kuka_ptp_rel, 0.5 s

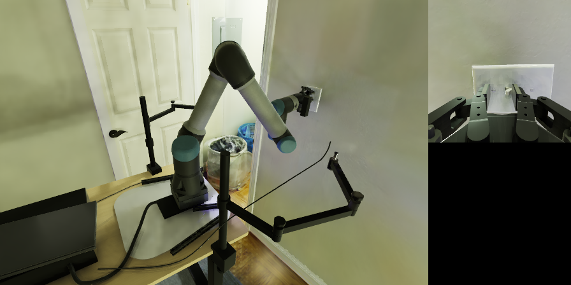R joints -25 -64 118 -233 -53 90, 5 677 328, -21 98 0, -1 0 -100, 32. Camera 785 -245 687, -78 38 -49, 43 90 0

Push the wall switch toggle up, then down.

PTP_REL {A1 0.06, A2 2.01, A3 0.04, A4 -2.05, A5 -0.06, A6 0.00}
GRIP(31.5)
